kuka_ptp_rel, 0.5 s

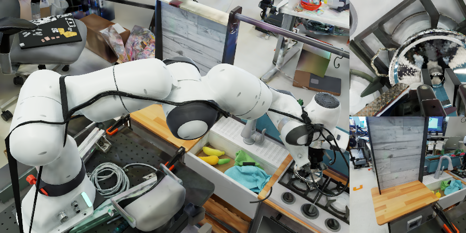R joints -40 74 7 -56 -7 140 0, 648 -463 89, 13 -7 -99, 54 84 1, 17. Camera -215 -586 1061, 54 47 -70, 66 -75 0

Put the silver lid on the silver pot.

PTP_REL {A1 0.02, A2 0.51, A3 0.03, A4 0.47, A5 0.00, A6 0.16, A7 0.05}
GRIP(0.0)
